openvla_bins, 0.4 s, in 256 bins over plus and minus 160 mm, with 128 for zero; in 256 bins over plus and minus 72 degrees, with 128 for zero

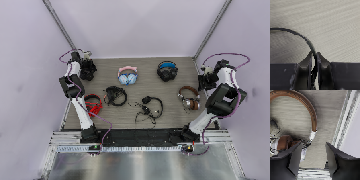R 505 -9 852, -1 27 96, 100 -8 3, 50. L -360 -190 1038, 45 -20 87, 89 10 -44, 7. Camera 855, -2 -51 -86

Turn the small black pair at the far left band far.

128 128 128 128 128 128 143 128 131 133 128 127 126 134
